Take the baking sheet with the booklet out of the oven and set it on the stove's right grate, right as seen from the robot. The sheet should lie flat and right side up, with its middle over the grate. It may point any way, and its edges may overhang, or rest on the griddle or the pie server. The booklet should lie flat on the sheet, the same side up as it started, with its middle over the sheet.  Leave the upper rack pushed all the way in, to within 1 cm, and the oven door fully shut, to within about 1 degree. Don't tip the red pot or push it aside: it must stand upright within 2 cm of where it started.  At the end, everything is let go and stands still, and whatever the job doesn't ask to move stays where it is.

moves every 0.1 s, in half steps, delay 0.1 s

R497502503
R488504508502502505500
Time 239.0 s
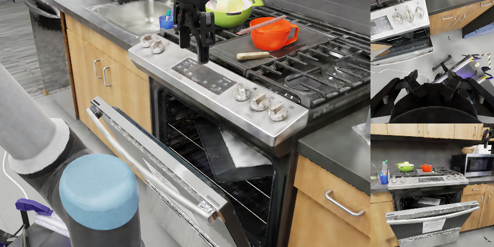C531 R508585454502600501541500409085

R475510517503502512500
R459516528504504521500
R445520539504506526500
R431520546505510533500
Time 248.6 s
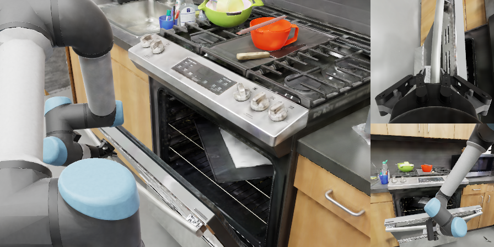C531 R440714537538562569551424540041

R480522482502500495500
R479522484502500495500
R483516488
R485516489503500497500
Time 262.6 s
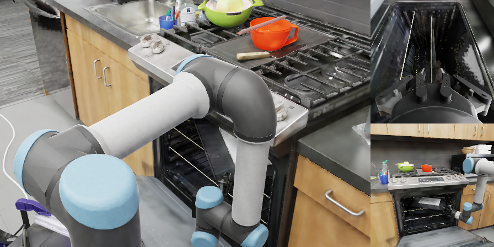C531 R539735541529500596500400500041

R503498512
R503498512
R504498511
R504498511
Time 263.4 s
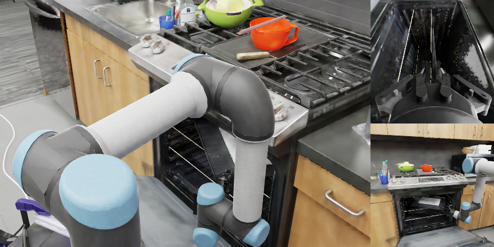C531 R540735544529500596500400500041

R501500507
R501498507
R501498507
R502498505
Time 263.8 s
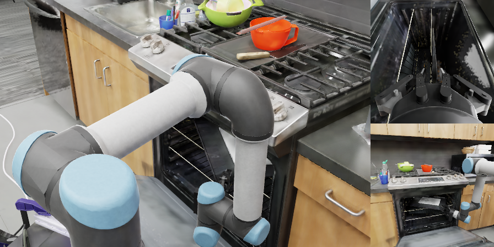C531 R540735545529500596500400500041

R503498508
R503498508
R503498508
R502500505
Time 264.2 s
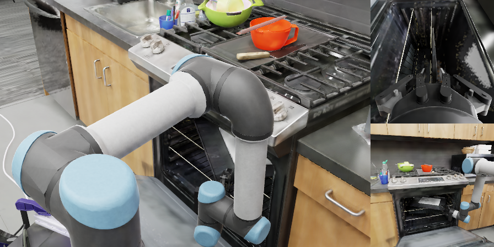C531 R541735546529500596500400500041

R502500505
hold
hold
hold
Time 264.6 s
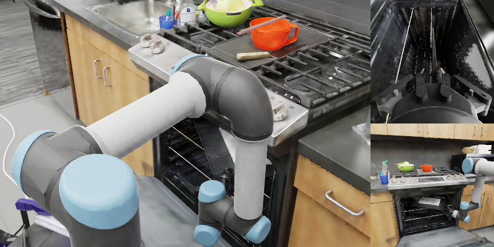C531 R541735547529500596500400500041

hold
R499500502500500500460
R500500500500500500460
R500500500500500500460
R500500500500500500475
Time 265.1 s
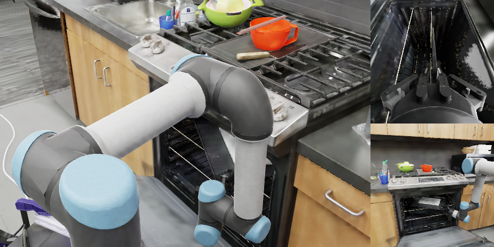C531 R541735547529500596500400500017

R500500500500500500491
R500500500
R500500500
R499498497
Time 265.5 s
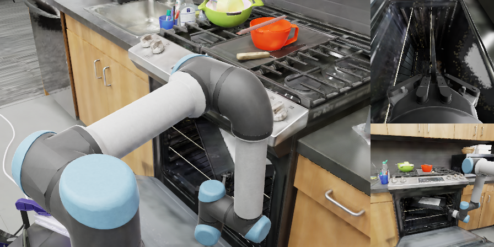C531 R541735547529500596499400500005

R498496499500500500514
R500494500
R500494500
R502494501500500500490
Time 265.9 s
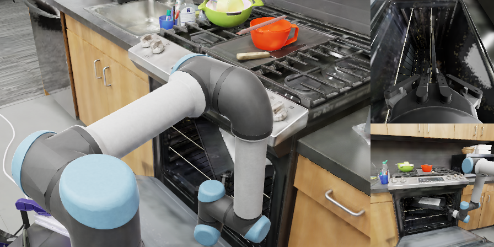C531 R541735547529500596499400500016

R502494501500500500486
R504494502500500500487
R504494502
R504496502
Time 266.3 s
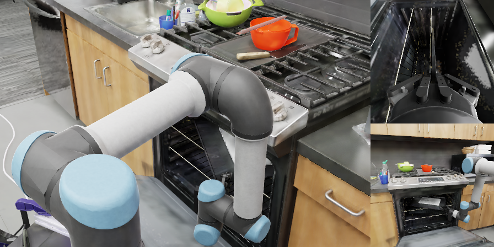C531 R541734547529500596500400500005

R502496501
R502496501
R502496501501500498490
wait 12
R494494493502498501495
R488490484
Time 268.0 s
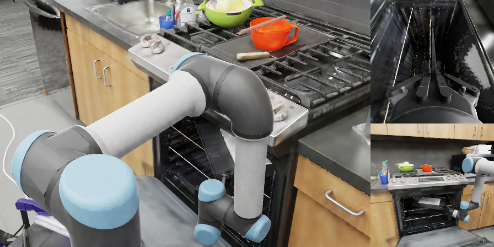C531 R541734547529500596499400500005

R482484477502496501495
R483484475502496501495
R485482476504494500495
R485484476504494500495
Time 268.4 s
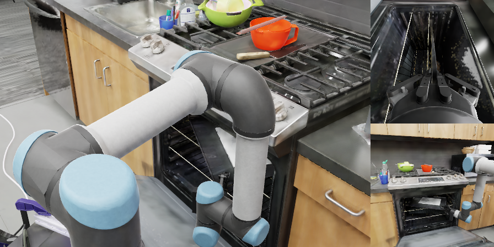C531 R538731543527498596499400499005

R484484477
R489488484
R487492485500496500495
R484494482500494500495
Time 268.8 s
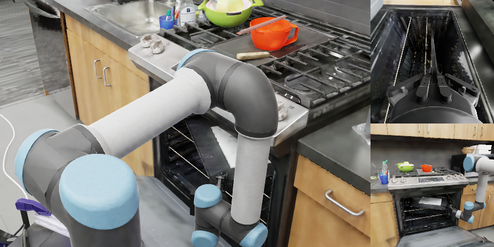C531 R536729539524497597499400497005

R476492476500492500495
R477492477502492501495
R477492477502492501495
R477494477499492502495
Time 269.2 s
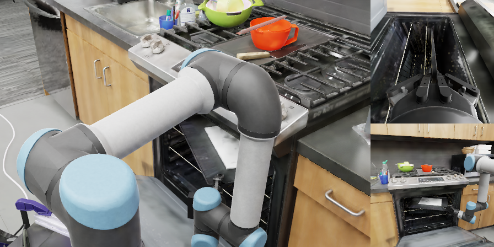C531 R532728536520497598499400497005

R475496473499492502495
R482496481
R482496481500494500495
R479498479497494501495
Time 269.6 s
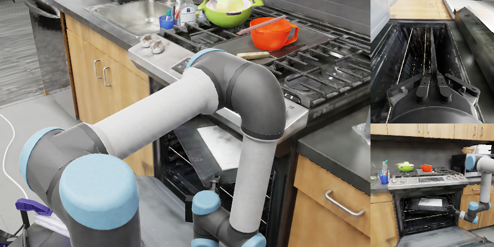C531 R528727532515496599499400496005

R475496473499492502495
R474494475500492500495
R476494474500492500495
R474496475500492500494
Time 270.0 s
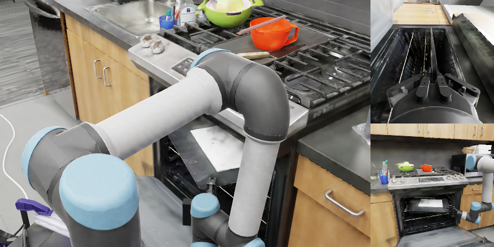C531 R524726528510496599499400496006

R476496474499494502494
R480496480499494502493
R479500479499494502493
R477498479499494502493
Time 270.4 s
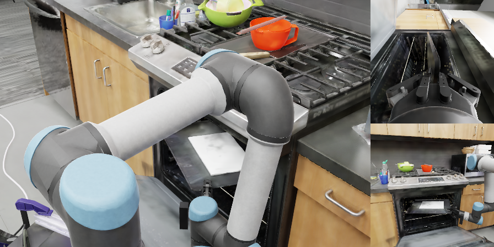C531 R521725524506496600499400496007

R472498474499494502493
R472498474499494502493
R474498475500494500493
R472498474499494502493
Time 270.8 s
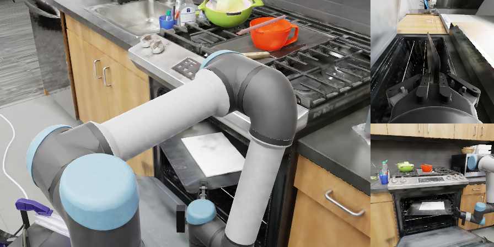C531 R517723520502496600499400496007

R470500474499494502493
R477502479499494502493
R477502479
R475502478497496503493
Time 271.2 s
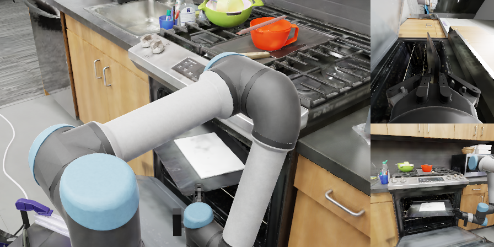C531 R513722517498495600499400495007

R468502475497494503493
R468502475499494502493
R469502475499494502493
R469502475
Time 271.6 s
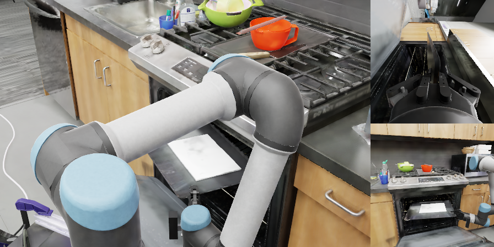C531 R509722513495496600499400496007

R469502475498494504493
R474502480
R473504481
R470504480497498501493
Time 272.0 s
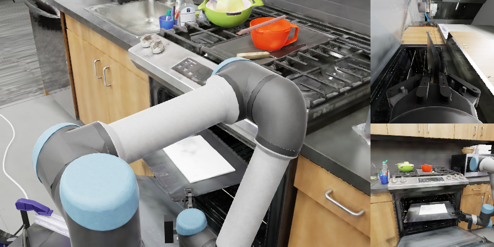C531 R505722510492496600500400496007

R465502476497496501493
R465502476
R467504476499496502493
R467504476498496504493
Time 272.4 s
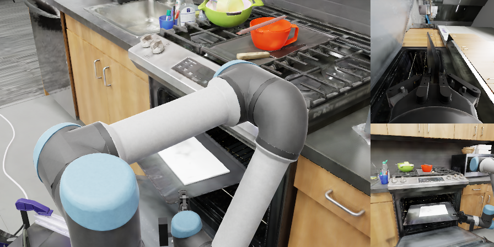C531 R500721506490496599499400496007

R467504476
R471502481498496504493
R475504482
R477504483
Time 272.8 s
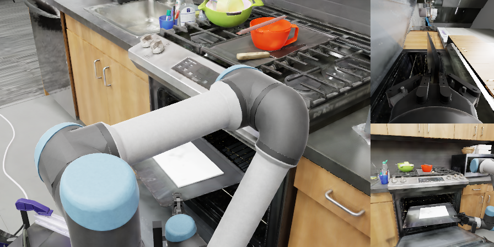C531 R496721504488496599500400496007

R475504482498498504493
R476502485
R478502486
R478504486499498502493
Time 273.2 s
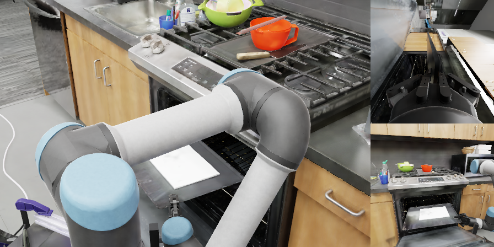C531 R493721501487496599500400496007

R480504487
R482504487
R483502488
R483504488
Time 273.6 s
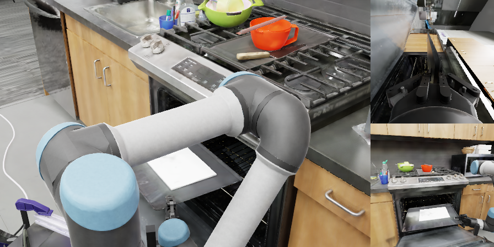C531 R491721500486496599499400495007

R484504491498498504493
R484504491
R486502492
R488502492
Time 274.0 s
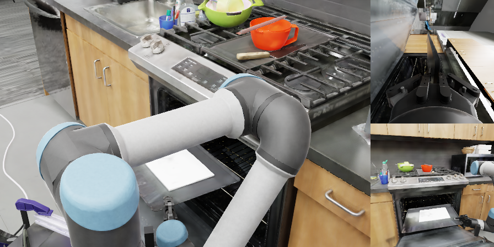C531 R489721499485496599500400495007

R488502492
R488504492
R489504491
R488504492
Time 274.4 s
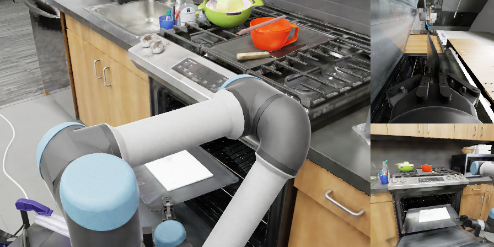C531 R488721498485496599500400495007

R488502492497498503493
R488502492
R488502492
R488502492
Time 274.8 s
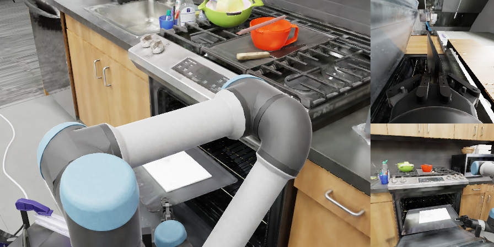C531 R487721498484496599500400496007

R488502492
R488502492
R490502493
R492504494
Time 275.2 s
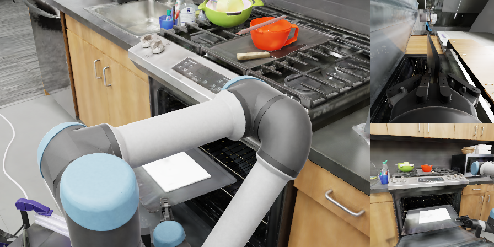C531 R487721497484496599500400496007

R492504494
R491504496
R493502497
R495502498
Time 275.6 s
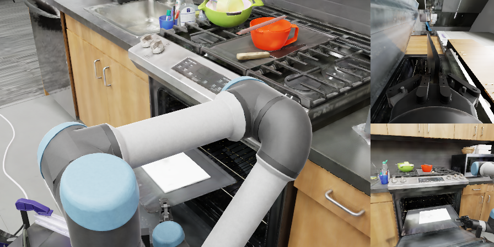C531 R486721497484497599500400497007

hold
hold
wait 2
R489496504
R478494510502498501493
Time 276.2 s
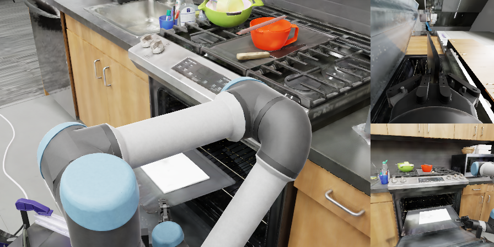C531 R485721496484497599501400497007

R472490514
R479492513
R479492513
R476490514503498499493
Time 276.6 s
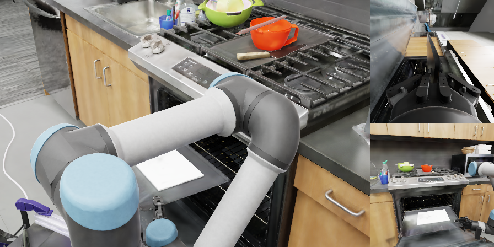C531 R481720498483496598502400496007

R473488516
R476488515
R475488517503498497493
R478488514
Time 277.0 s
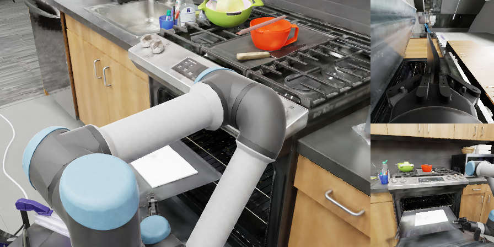C531 R476719500482495598502400496007

R477488516
R477488516
R475486517503498499493
R475486517
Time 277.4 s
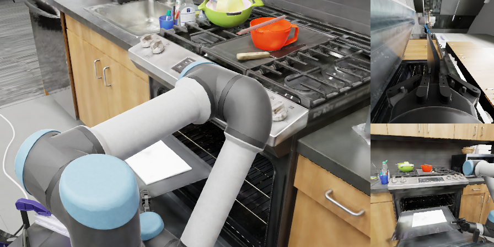C531 R471717503481495598501400495007

R475486517503496497493
R477488516
R479488517
R478488519504498500493
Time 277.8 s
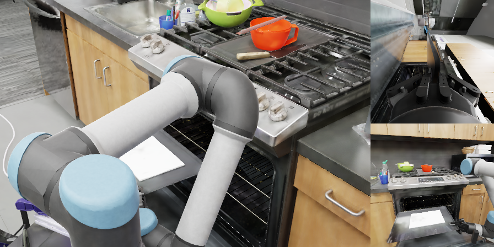C531 R466716504480494598501400494007

R476486520
R474486519
R474486519503498497493
R479488517
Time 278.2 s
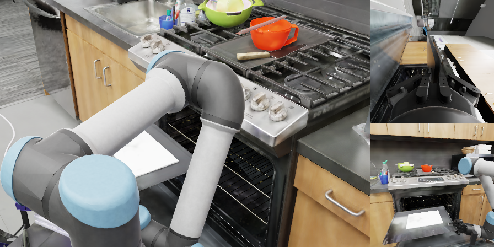C531 R461714507479493597502400493007

R479488517
R477486518505498498493
R473484521
R473484521
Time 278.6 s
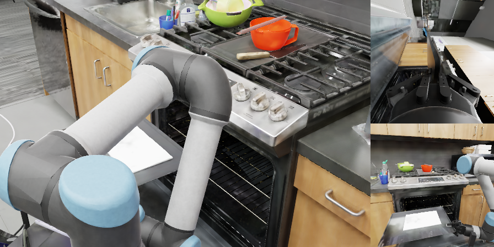C531 R456713509477492597501400492007

R474484519
R478486519503498499493
R465468524505498498493
R449452530507496499493
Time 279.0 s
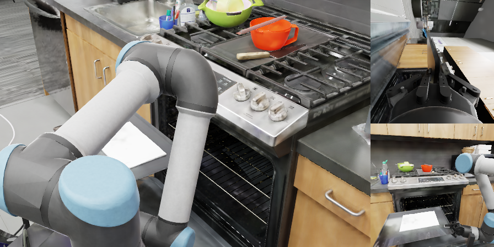C531 R451711511477491597501400491007

R447426527507498499493
R459416519
R473406512
R476404509503502499493
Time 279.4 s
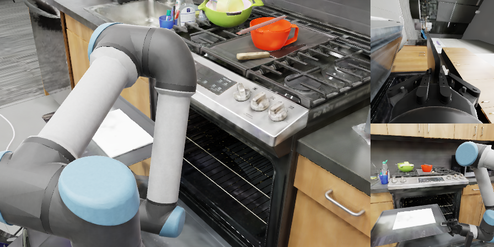C531 R442700514475489596501401489007

R488422508
R496440505
R502470505
R500482504
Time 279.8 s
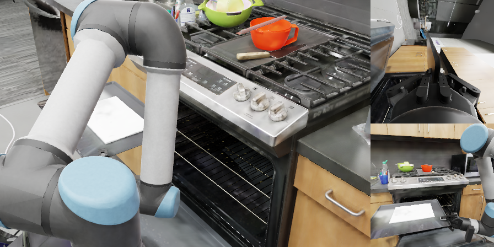C531 R440688515476489597501401489007

R500492504
R500492504
R500492504
R502492505
R500494504
R501496503
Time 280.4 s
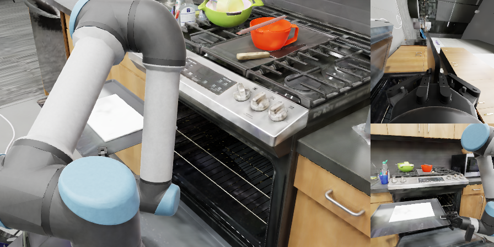C531 R440686515476488596501401488007

hold
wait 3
R500486500
R500470500
R500446500
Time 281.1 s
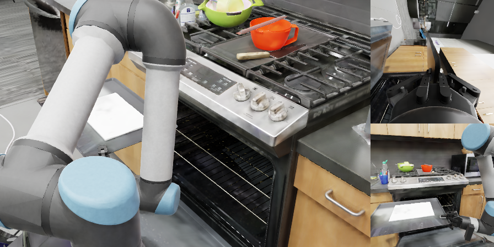C531 R440685515476488596501401488007

R500434500
R499414502
R499402502
R498392504
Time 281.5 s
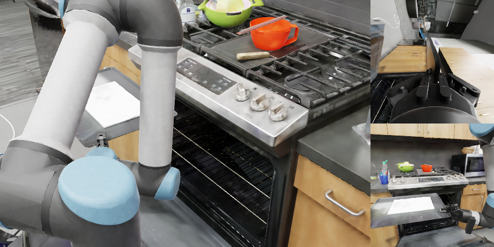C531 R440674516476488596501401488007

R497390503498502499493
R498390504
R498388504
R505390504498502499493
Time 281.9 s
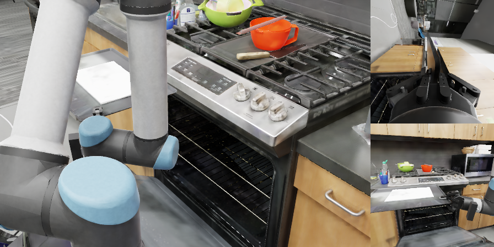C531 R440651517477489597500401488007

R506390505498504499493
R514390508500508500493
R516390509500508500493
R523392512500510500493
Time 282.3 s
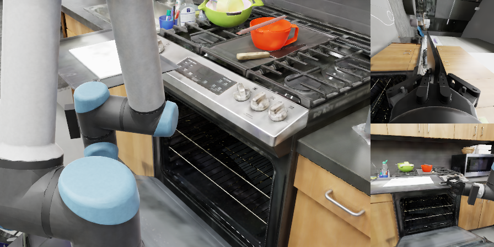C531 R442631518480489597499401489007

R526392511500512500493
R531392514500514500493
R533392515500514500493
R532394516500514500493
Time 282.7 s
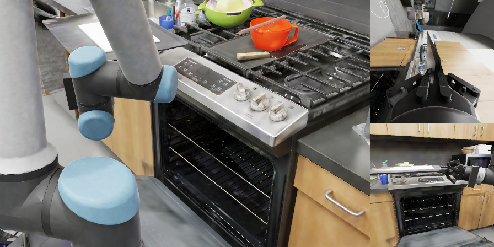C531 R446611520487489599499401489007

R533394515500514500493
R526416511500508500493
R520436509
R510470507
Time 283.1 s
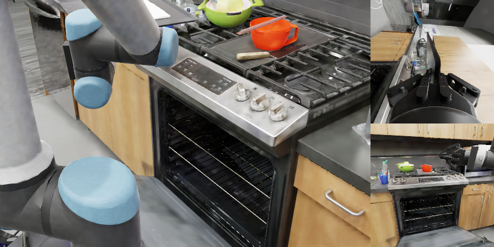C531 R451595522494489599498401489007

R505484504
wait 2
R508498506500502500493
R526496516503510499493
R556494527503520499493
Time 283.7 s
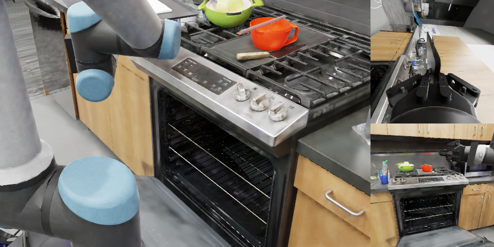C531 R453591523495489599498401489007

R586492538503532499493
R611488545503542499493
R632490548503550497493
R650490543503556497493
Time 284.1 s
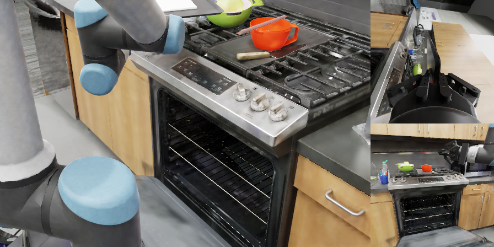C531 R469589529515487598494401488007

R660494534501560498493
R664496521501564498493
R662502509500566500493
R657508496502568501493
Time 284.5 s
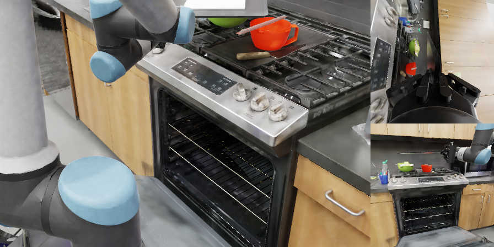C531 R497587535551485585488401490007

R647514485501566503493
R632520474499564502493
R616522466498560504493
R598524463498554504493
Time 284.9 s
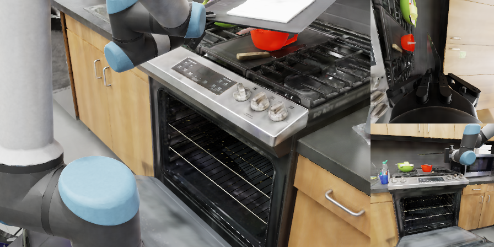C531 R523589531581485557486401494007

R578524463498546504493
R560524468498538504493
R542520475498528504493
R526516485498518504493
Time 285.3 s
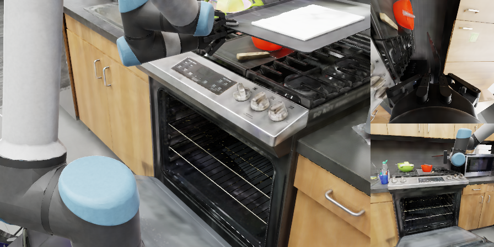C531 R537592525594488532487401498007

R511510494499508502493
R504508500
R501506503
R499506502
